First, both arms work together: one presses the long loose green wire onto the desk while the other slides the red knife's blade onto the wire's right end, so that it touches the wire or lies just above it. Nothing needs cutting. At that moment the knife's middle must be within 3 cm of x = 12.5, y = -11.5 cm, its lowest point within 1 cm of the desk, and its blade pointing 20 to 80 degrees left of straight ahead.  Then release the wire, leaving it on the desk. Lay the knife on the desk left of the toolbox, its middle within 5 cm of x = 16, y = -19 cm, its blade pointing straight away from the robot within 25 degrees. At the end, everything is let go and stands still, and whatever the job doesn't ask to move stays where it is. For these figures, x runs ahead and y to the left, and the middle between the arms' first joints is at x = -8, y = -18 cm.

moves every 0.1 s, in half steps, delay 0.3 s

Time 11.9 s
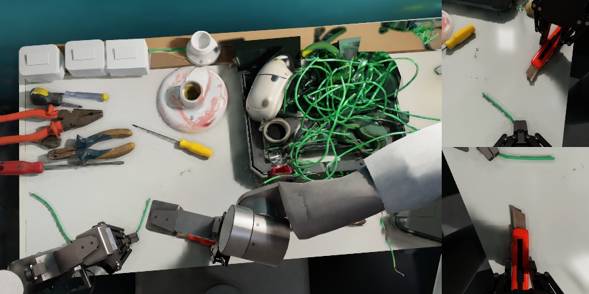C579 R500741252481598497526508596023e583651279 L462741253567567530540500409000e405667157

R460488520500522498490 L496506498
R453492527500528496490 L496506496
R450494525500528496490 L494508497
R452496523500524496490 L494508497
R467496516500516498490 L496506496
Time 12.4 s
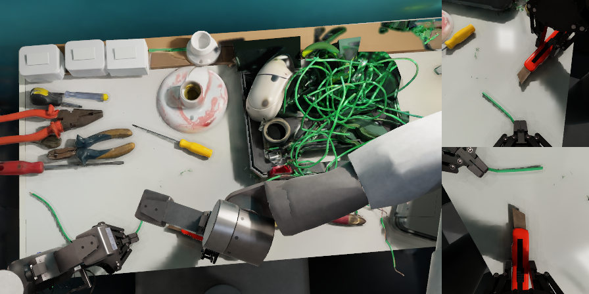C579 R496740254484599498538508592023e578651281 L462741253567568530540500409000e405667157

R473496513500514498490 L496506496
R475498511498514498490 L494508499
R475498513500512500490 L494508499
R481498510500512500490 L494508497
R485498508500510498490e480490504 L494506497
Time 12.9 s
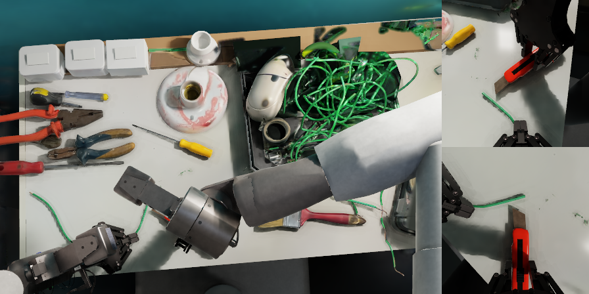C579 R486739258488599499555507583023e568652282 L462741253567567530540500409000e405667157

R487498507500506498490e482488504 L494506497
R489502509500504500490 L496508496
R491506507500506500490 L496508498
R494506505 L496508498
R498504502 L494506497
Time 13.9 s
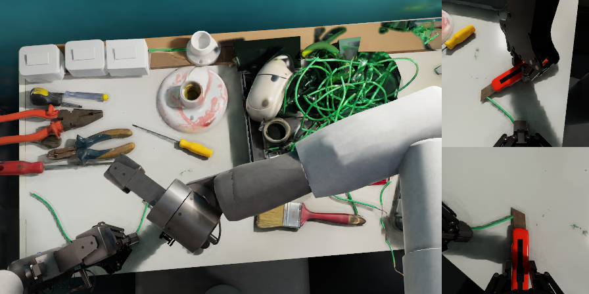C579 R482740260489599500562507578023e563652283 L462741253567567530540500409000e404667157

L496506498
L496506496
L496506496
L496506498
L496506498
L496506496
L496506496
L496506496
L496506496
R508496503500508500490 L494498499
R517490504500516502490 L492488499
R525486505502524502490 L490478505
R529486507502530504490 L495470511500498500500
R531490507502532504490 L494468519502496500500
R533496507502532504490 L492470521502494498500
R531498505502530504490 L490474523502494498500
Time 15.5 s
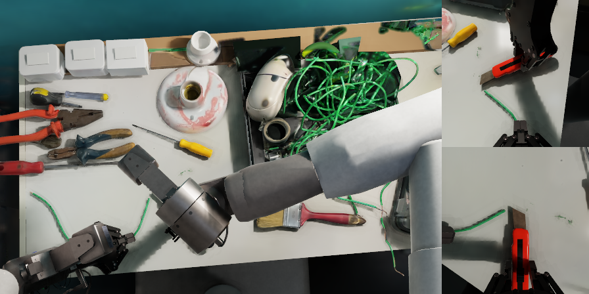C579 R487739262488599504575507566023e568653282 L461738254566569530541499409000e404667157

R531500505502530502490 L491476527502494500500
R531500505502530502490 L491476529502492500500
R527500505502528502490 L491478527504492498500
R518498502502518502490 L494484521
R514500501502514502490e510492499 L497490514
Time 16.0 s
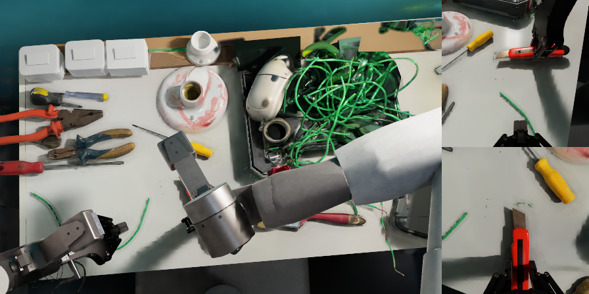C579 R494739265488599510589507544023e576655280 L458733258565568533546499411000e404667157

R514502501500514502490e508492501 L497494510
R514502503500512500490 L497494508500498500500
R512502503502512500490 L497494508
R510502501502510500490 L501492508
R508506497500508502490 L501494506
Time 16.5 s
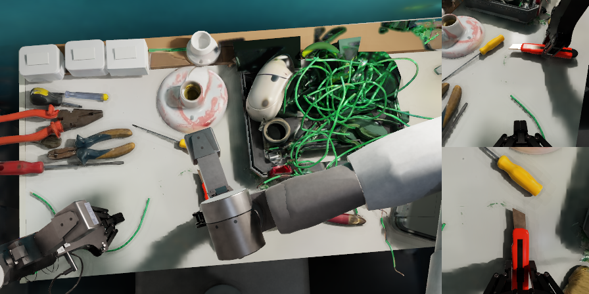C579 R499740266489598514596507527023e580655279 L457731262564568536549499413000e405669158

R508508499500506502490 L502494504
R504504498 L502494504
L502494504
L502496502
hold
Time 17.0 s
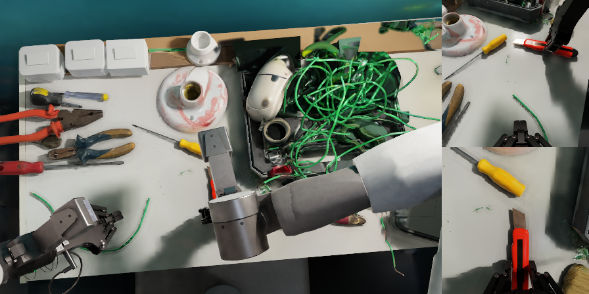C579 R501741267490598516598507521023e581656278 L457731263564568536550499413000e404669158

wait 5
R500498500500500500521
R500498500500500500521
R500494500500500500518
R500490500
R499466506
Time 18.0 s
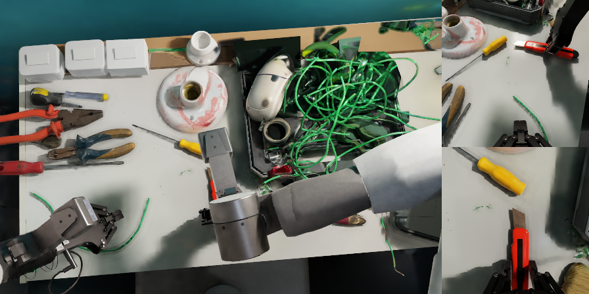C579 R501741267489598515598507521032e582656278 L457730263564567536549500413000e404669158

R497444510
R492430521502500504500
R491428527503500508500
R494456521503500506500
R497486508
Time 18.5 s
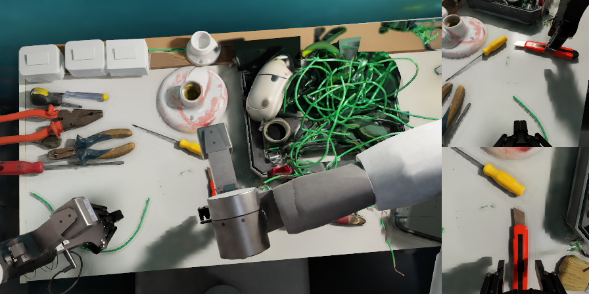C579 R501733267489598515598507521043e582653279 L457730263564567536549500413000e404669158

hold
hold
hold
hold
hold
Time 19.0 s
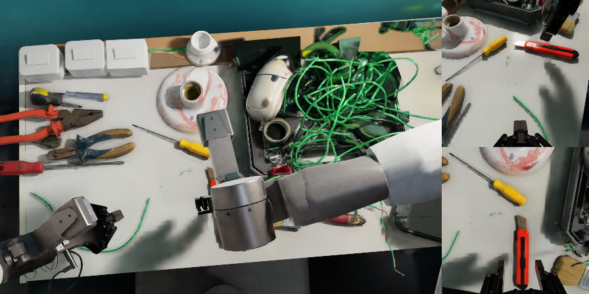C579 R500726270486598516597510521043e585651279 L457730263564567536549500413000e404669158

hold
hold
hold
hold
hold
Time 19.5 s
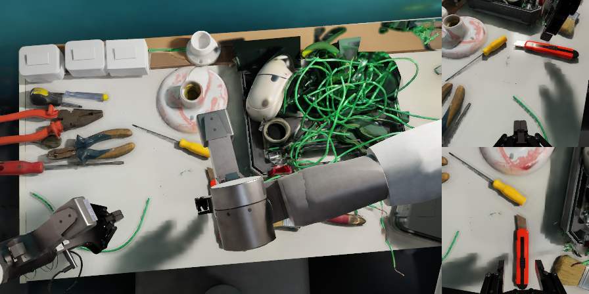C579 R500726270487598516597510521043e585651279 L457730263564567536549500413000e404669158

hold
hold
hold
hold
hold
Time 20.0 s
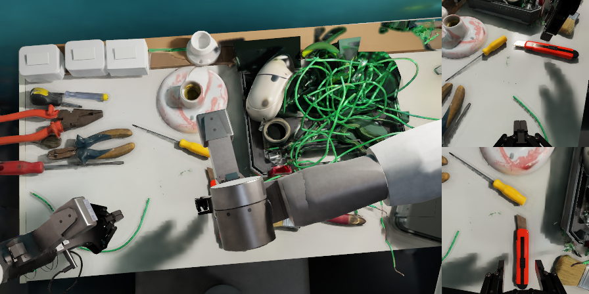C579 R500726270487598516597510521043e585651279 L457730263564567536549500413000e404669158

done
